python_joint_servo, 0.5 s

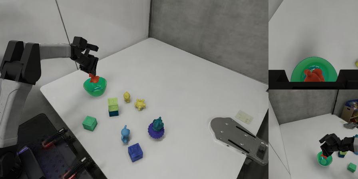R joints 30 141 114 -26 7 10, 512 283 162, 59 19 -78, 31 -95 0, 30. Camera 172 -414 721, 52 51 -69, 70 -71 0
arm.servo_j([0.530, 2.462, 1.994, -0.447, 0.130, 0.166])
arm.gripper.move(0.030)

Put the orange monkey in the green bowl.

arm.servo_j([0.534, 2.474, 1.979, -0.442, 0.128, 0.172])
arm.gripper.move(0.000)
